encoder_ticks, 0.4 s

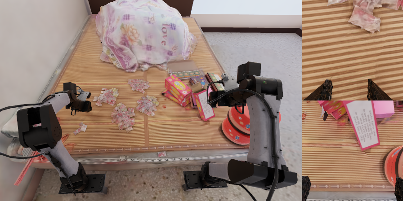R joints -13 77 99 -85 -5 -13, 273 -354 310, 47 -1 -88, 1 -100 2, 94. L joints 12 107 75 -37 10 18, 417 372 64, 37 -10 -92, -15 -99 5, 39. Camera -102 -9 801, 62 -4 -78, -3 -100 2
1900,2923,3174,1086,1990,1903,94,2189,3269,2896,1631,2161,2258,39

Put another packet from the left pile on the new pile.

1900,2923,3174,1086,1990,1903,94,2159,3381,3071,1624,2118,2179,39
